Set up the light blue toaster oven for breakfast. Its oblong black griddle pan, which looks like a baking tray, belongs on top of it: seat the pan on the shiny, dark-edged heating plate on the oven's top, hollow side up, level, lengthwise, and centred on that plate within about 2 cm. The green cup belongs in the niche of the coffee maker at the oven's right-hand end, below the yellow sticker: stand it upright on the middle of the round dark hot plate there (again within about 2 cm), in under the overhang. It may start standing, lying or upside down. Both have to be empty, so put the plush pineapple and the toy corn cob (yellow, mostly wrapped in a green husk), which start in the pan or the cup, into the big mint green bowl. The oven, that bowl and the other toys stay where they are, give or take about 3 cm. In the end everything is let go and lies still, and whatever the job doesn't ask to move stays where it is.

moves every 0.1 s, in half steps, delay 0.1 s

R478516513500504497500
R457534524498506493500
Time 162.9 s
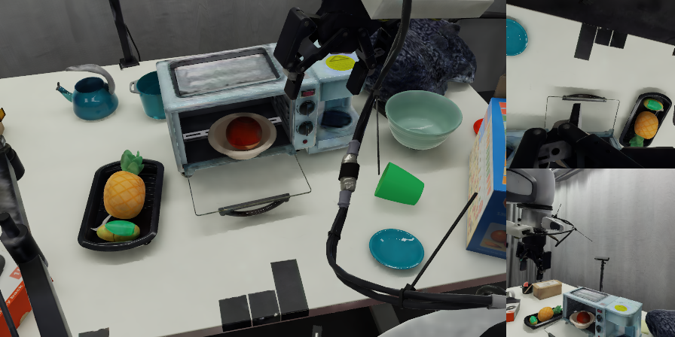C542 R517580371476597496412477459089e558508257

R437550535498510490500
R442544529497508492500
R438546530497510492500
R435546536498512493500
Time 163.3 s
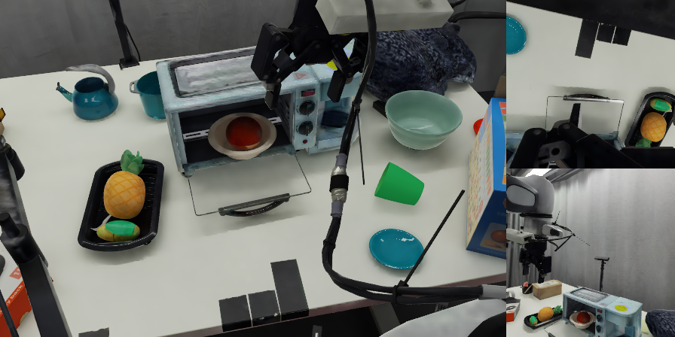C542 R510587374481598496410481461089e556505262

R427546542498514493500
R440534534498510496500
R435534536498510496500
R431536540497512495500
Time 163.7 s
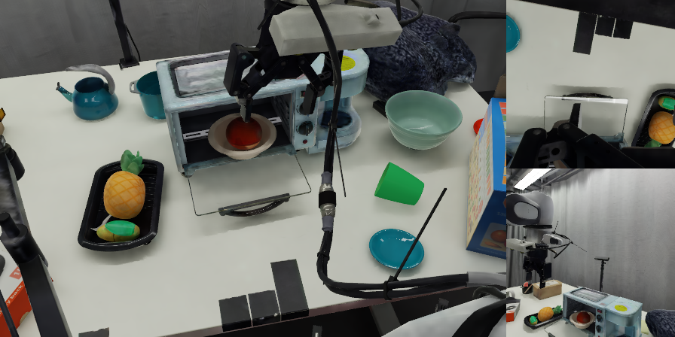C542 R502595379486599496407486466089e551502271

R425542545498512493500
R437532537497510495500
R437536540497510495500
R436540545498510493500
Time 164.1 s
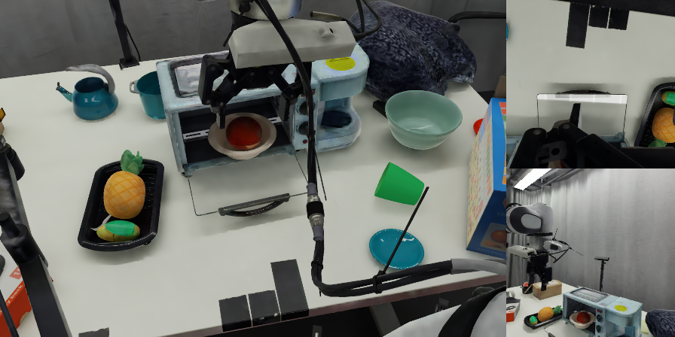C542 R494600382489599496405488470089e547501279

R429546549500510492500
R443536540500508492500
R441538541498508490500
R439540547498510490500
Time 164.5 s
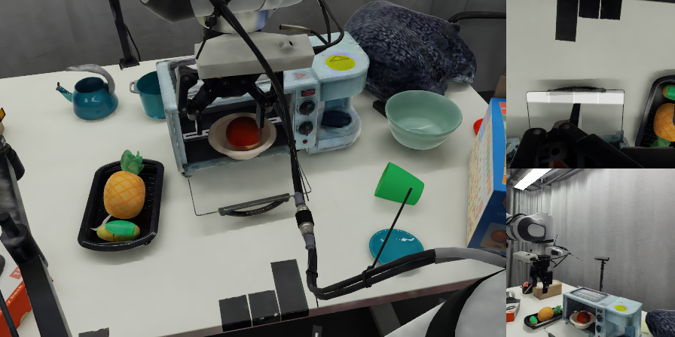C542 R485606387492600495404491474089e543500289

R432546552499510489500
R444536544500508492500
R441540544500508492500
R436542547500508492500
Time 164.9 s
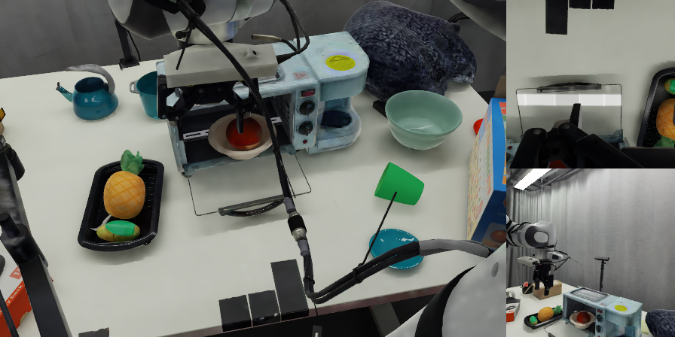C542 R477613392496600494403494477089e538501299

R429548552501510490500
R441538541500508492500
R439542544500508492500
R436544547500508492500
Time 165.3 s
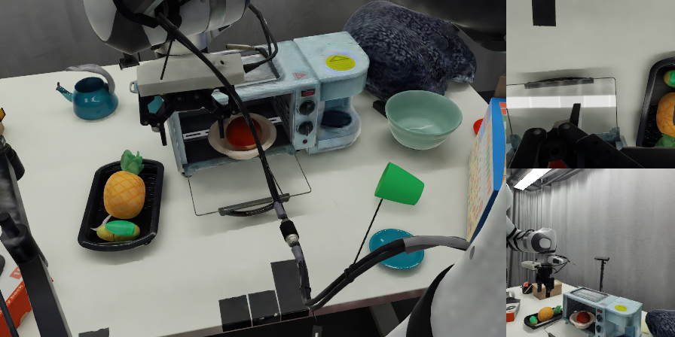C542 R469619396499600493402498481089e533504310

R428548551501508490500
R441538541501508493500
R437540540500508492500
R434542543500508492500
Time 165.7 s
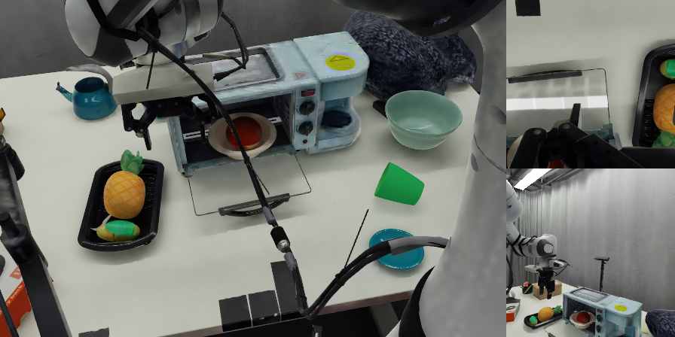C542 R461626401502600493401501484089e527509320

R427546548499508489500
R444536536498506490500
R443540537498508490500
R441542539498508490500
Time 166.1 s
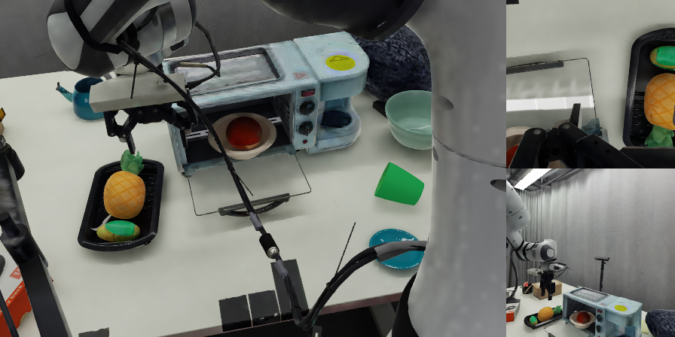C542 R451632406504600493401503487089e521515328

R433546542498510487500
R448536534498508490500
R444540536499508489500
R441542536498508487500
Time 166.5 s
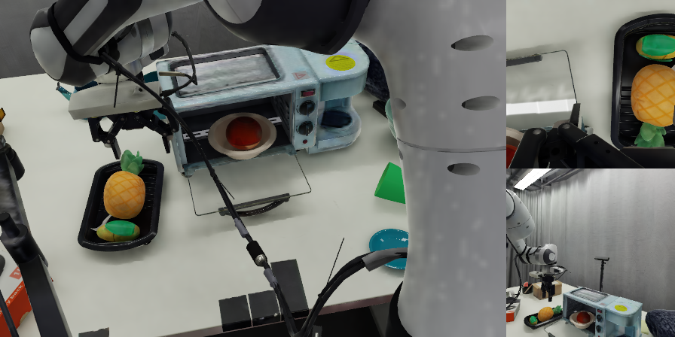C542 R443638409506599492401506490089e515522335

R435544536498508487500
R445538531499506489500
R451536528501506490500
R459530525501506490500
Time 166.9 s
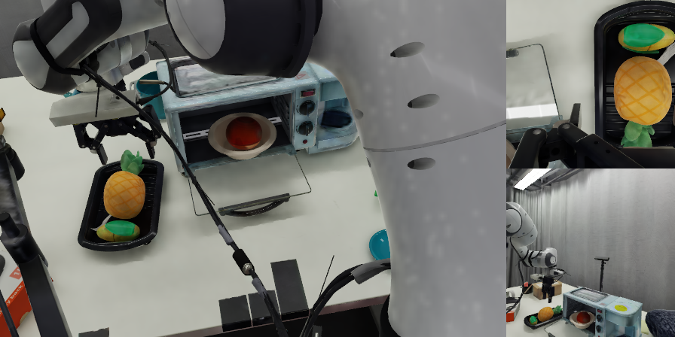C542 R434644412509599490401508493089e508531340

R463524523501506490500
R469518520501504490500
R473516518501504490500
R480514517502504491500
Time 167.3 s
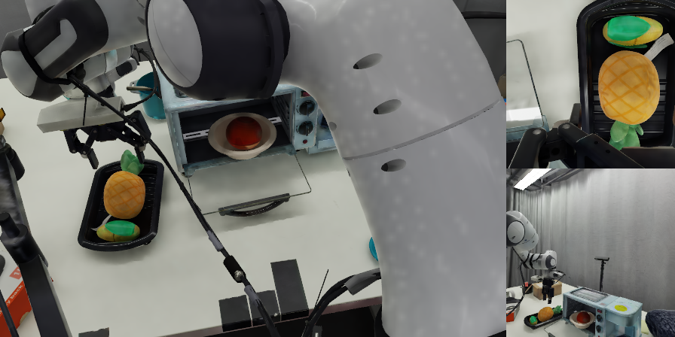C542 R428648414511599490401510495089e504538343

R484512515502504491500
R485510514501502493500
R486508512501502493500
R486508512501504493500
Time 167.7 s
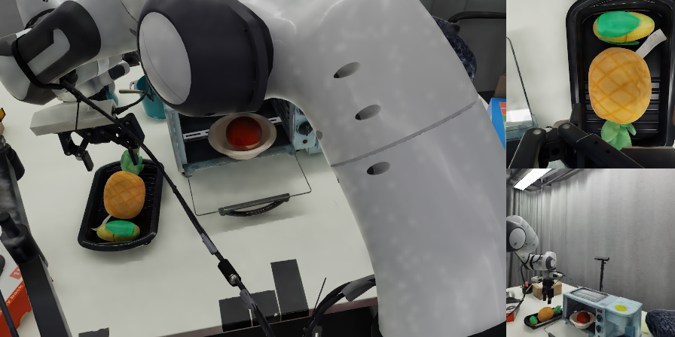C542 R425650415511599489401511495089e501542344

R493506510501504493500
R498504509501502493500
R502502507501502493500
R505498507503502494500
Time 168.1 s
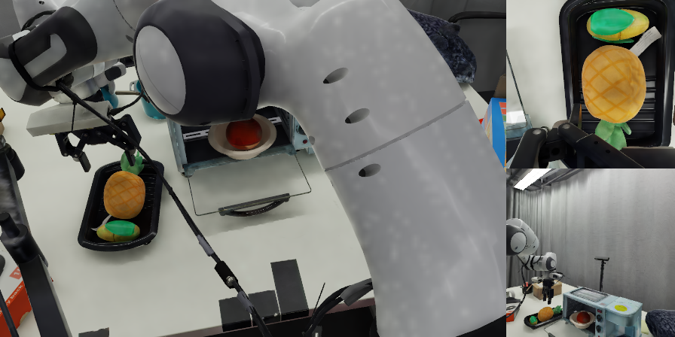C542 R423651415512599489401511496089e500545345

R505498507503502494500
R504498504503502494500
R503498503503500494500
hold
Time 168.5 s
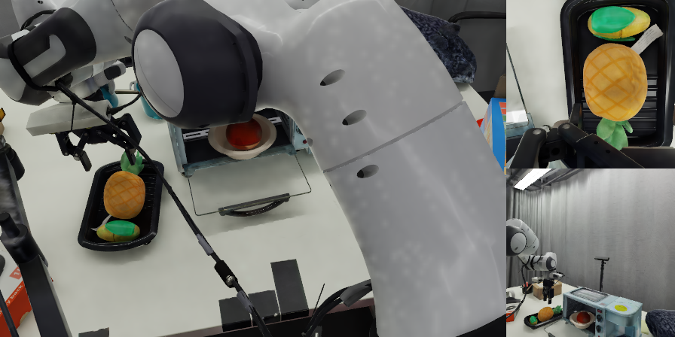C542 R424651416513599490401513496089e499546345

hold
hold
hold
hold
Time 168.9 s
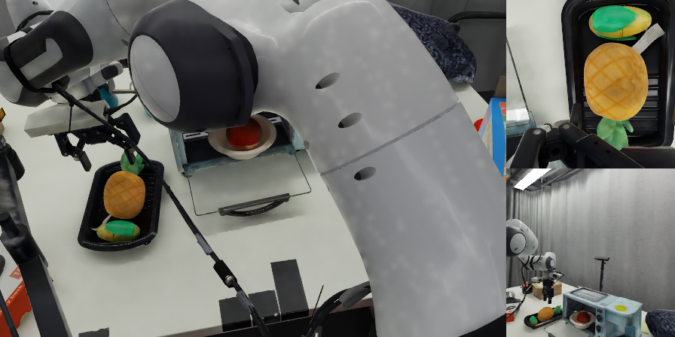C542 R423651416515598490401514496089e498546345

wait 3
R505528497
R511558494
R514578491
R511570494
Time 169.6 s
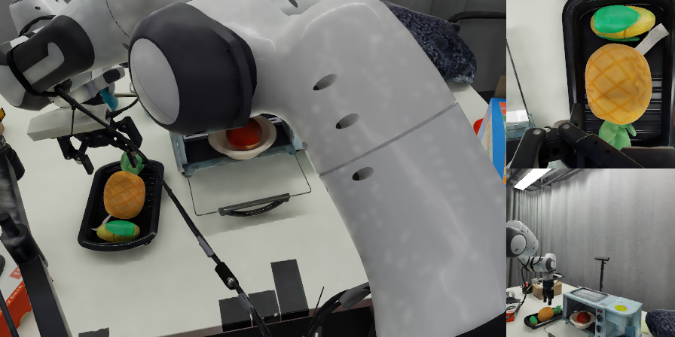C542 R424655416515598489401515496089e498548345

R510564495501498501500
R507550495
R505542497
R505538497
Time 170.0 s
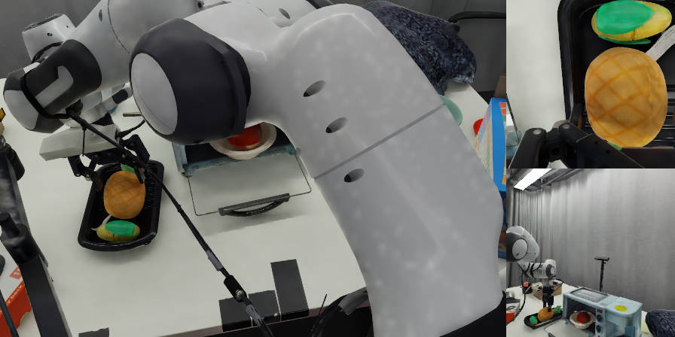C542 R426664415517598489401516496089e497551346

R505534497503498505500
R504528496503498505500
R504524496
R504522496
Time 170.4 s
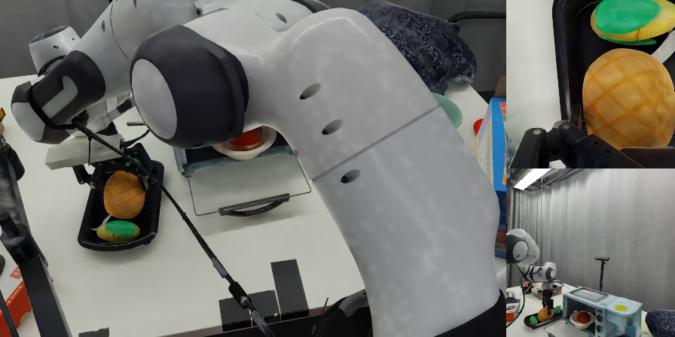C542 R427669414516598489401516496089e497553347

R505522497
R505522497503496503500
R504516498
R501512499
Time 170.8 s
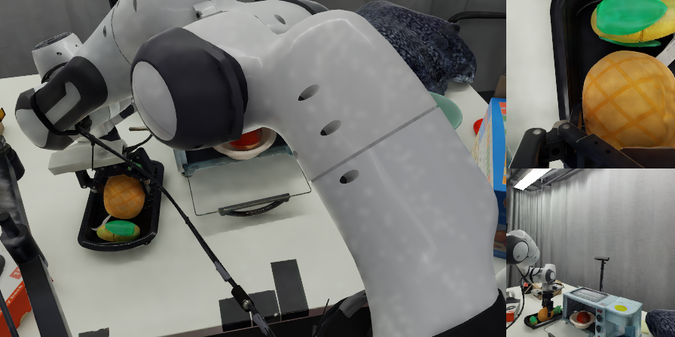C542 R427672414516598489401516495089e497553347

R501506499
R500504500
R499504499
R500504500
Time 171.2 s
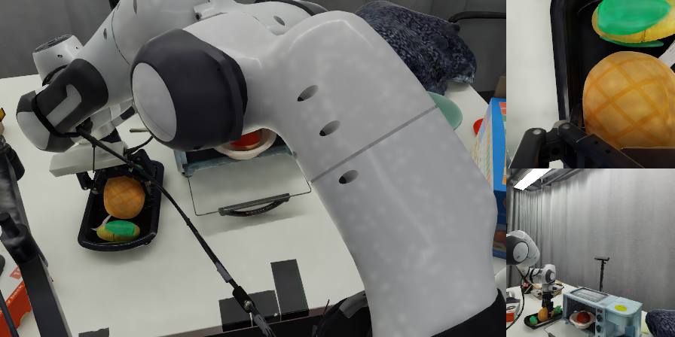C542 R427672414516598490401516495089e497554347

R503504497
R504500496
R505496497
R504492498
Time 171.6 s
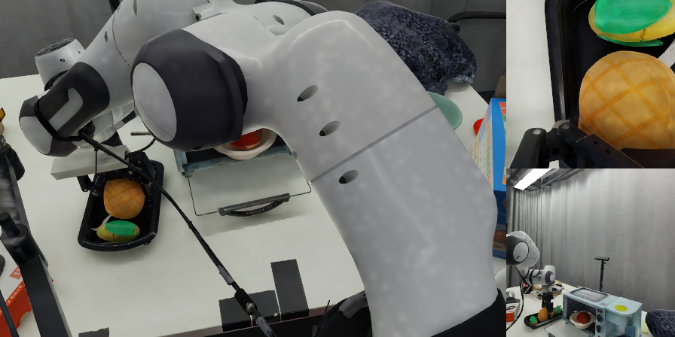C542 R427674414515598491401514495089e497554347

R504490498
R503492497
R503496497
R501498499
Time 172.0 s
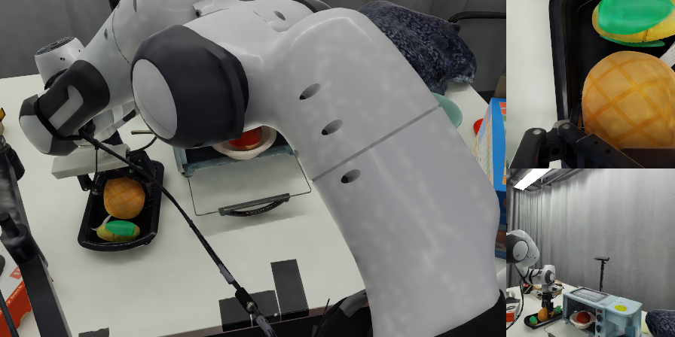C542 R427673414515598491401515494089e497552347

hold
hold
hold
R497502500499502501460
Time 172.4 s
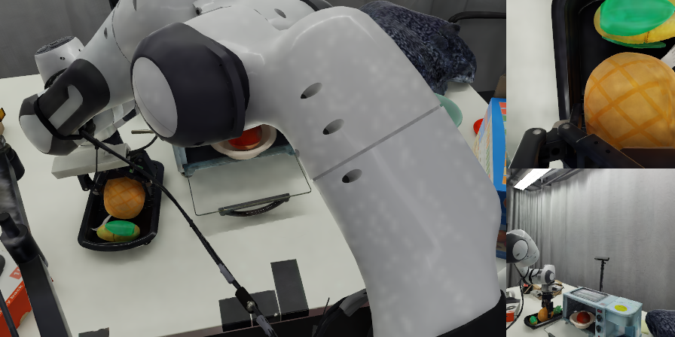C542 R428672414515598491401515494089e497552347

R497502500499502501460
R497502500499502501460
R499502499499502501460
R500506497497502500460
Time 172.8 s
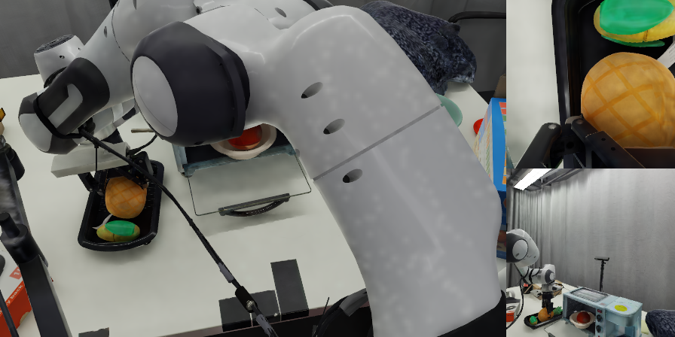C542 R427672414515598491401515494071e497552347

R500506497497502500460
R499506499497502500460
R499506499
R499506499
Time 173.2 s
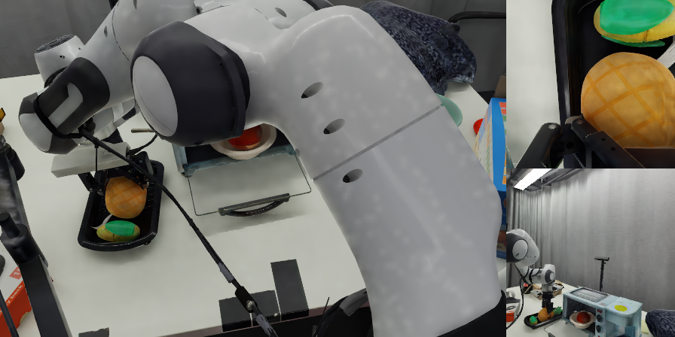C542 R428672414515598491401514494071e497552347

R499506499
R499506499
R498470496
R498434493
R499400489
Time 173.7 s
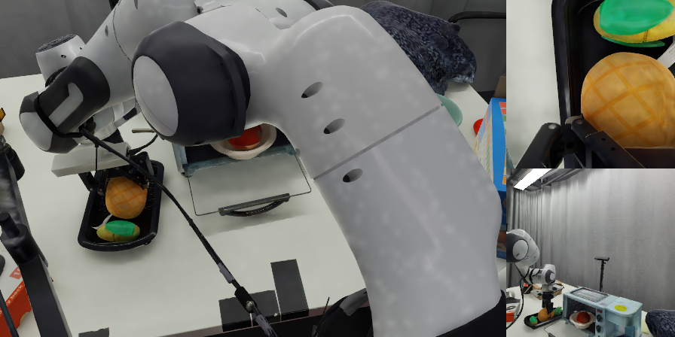C542 R428672414515598490401514495071e498551347

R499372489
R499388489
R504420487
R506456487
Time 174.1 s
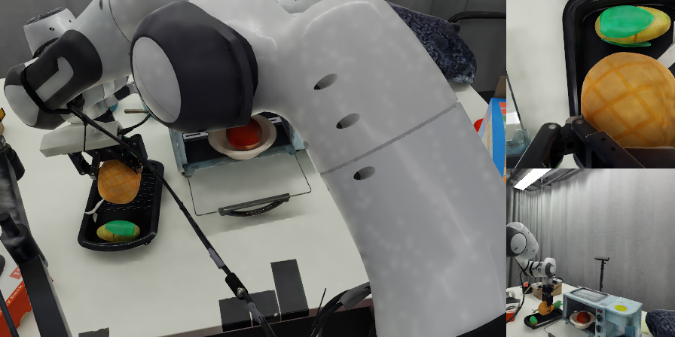C542 R427659414514598490401514496070e499546345

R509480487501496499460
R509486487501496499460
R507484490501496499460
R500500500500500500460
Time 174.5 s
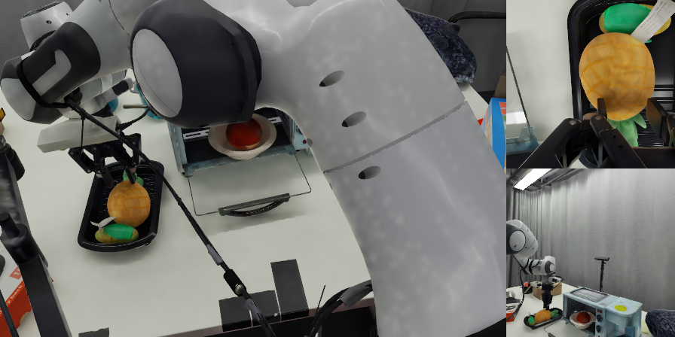C542 R427658413515598489401514495041e499545344

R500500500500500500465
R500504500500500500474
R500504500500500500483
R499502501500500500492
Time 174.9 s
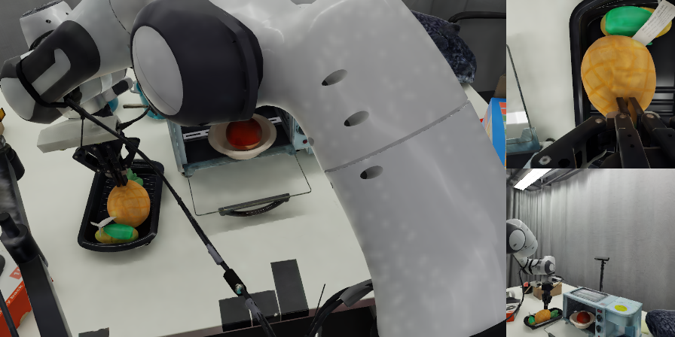C542 R427657413515598489401515495004e500544344

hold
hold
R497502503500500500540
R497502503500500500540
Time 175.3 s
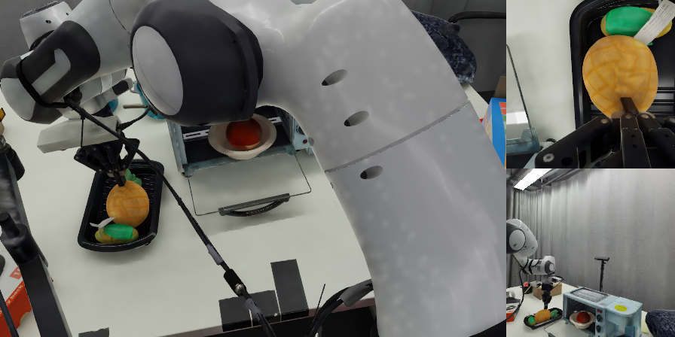C542 R428657412515598489401515495003e500544344

R497502503500500500540
R497502503500500500540
R497502503500500500540
R497502503500500500540
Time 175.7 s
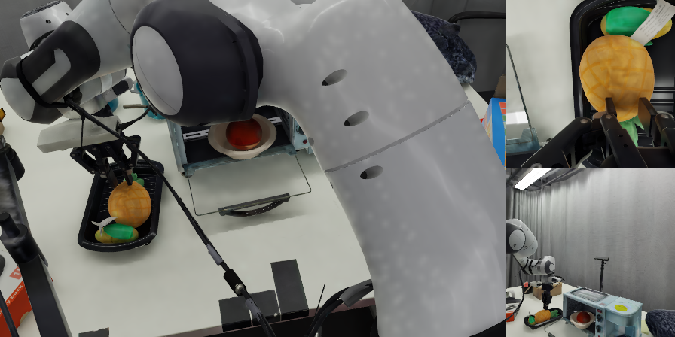C542 R428657412515598489401515495038e500544344

R497502503500500500540
R497502503500500500540
R497502503500500500533
R497502503500500500525
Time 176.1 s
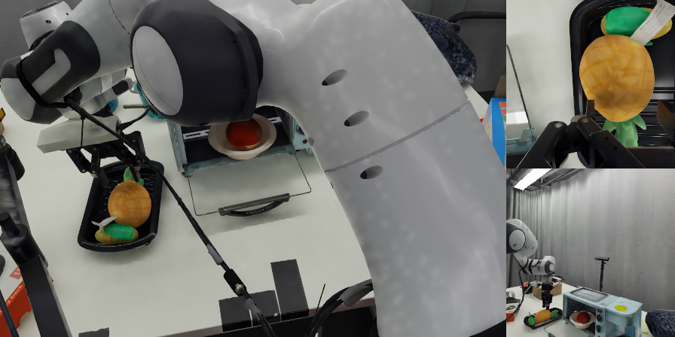C542 R428657412515598489401515495073e500544344

R497502503500500500516
R497502503500500500507
hold
hold
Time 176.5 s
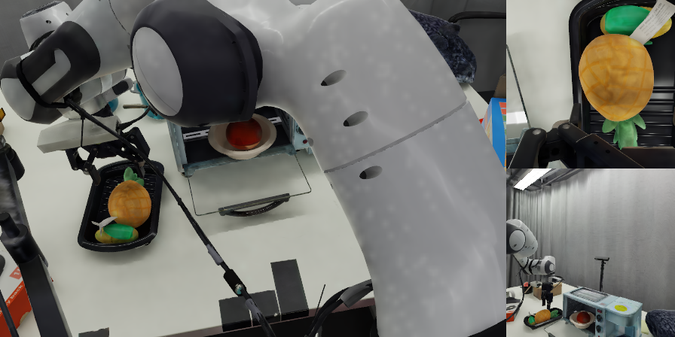C542 R427657413515598489401515495089e499544344

hold
hold
hold
hold
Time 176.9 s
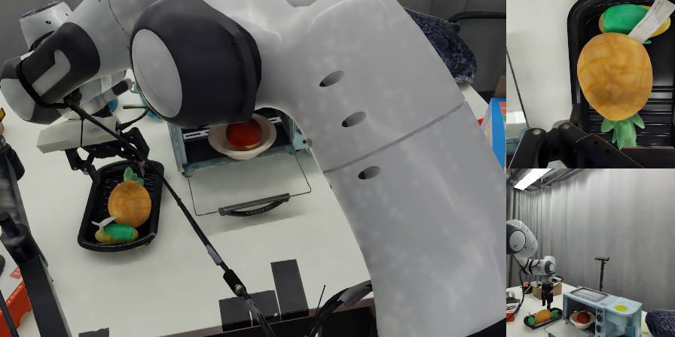C542 R427658413515598489401515495089e499545344

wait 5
R501502496501498499500e500498500
R502506486501490493500e501502501
R504512474502480486500e502508507
R502516467505470480500e503512511
R500514470509464478500e507518517
R497508479512464478500e510520519
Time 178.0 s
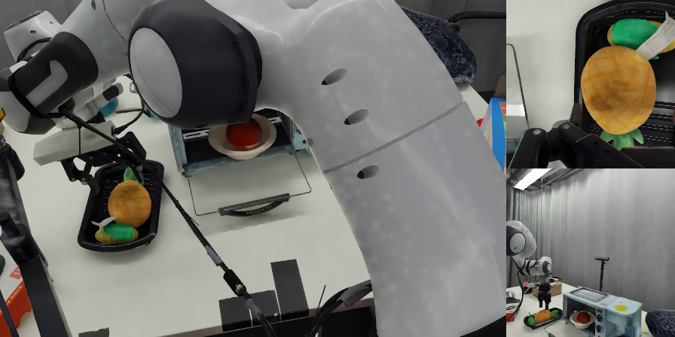C542 R428659408524597491404522484089e499545344

R494498492513468482500e511518521
R492492503515474486500e512516519
R491490510512484492500e511512515
R492492512510492498500e511508512
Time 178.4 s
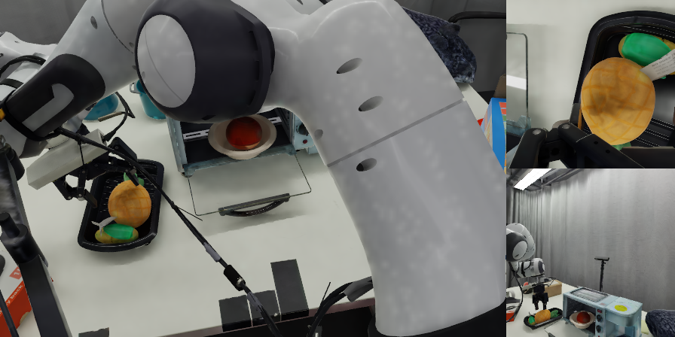C542 R427659405534594501411533468089e499548346

R494494513507498501500
R495494512507500501500
R495494509507502501500
R493496507506502503500
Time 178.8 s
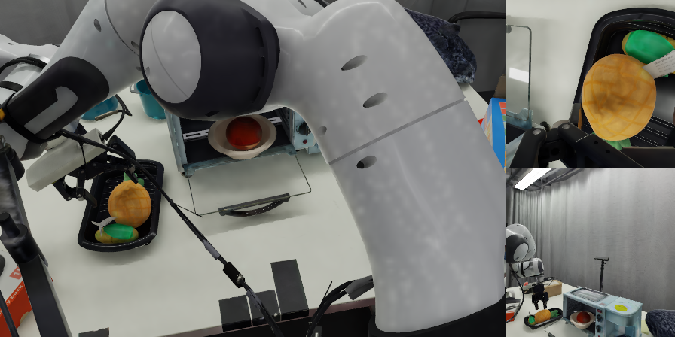C542 R427659406535594504413534466089e500548347

R495496503
R497498503
hold
hold
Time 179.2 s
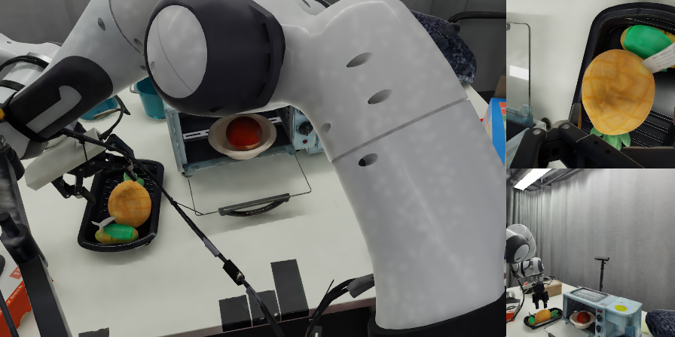C542 R426658407534594505412534467089e500548347

hold
hold
R508524500
R516542501
R520554502
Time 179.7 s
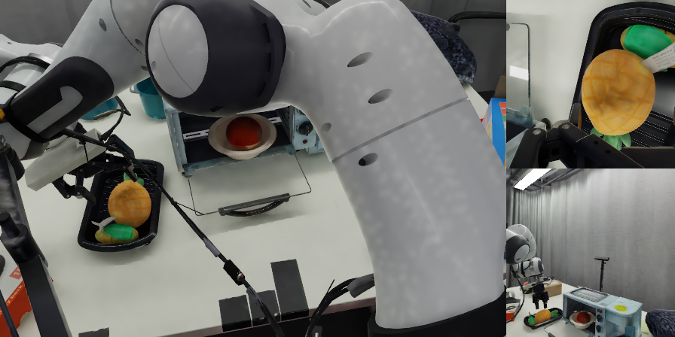C542 R427659406535594505412534467089e500549348

R517546502
R516540503
R514532505
R512528505
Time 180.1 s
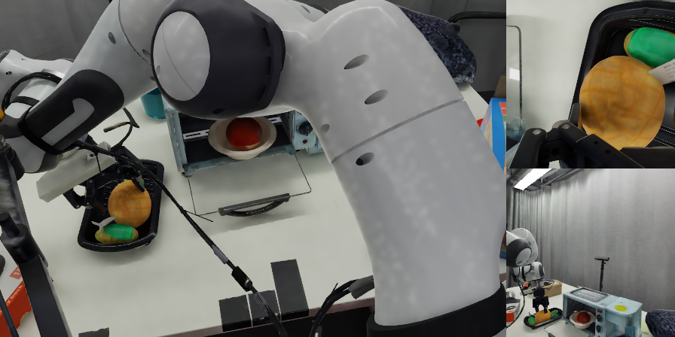C542 R429666406535594504412534467089e501551349

R512526505
R510524504
R510522504
R510522504
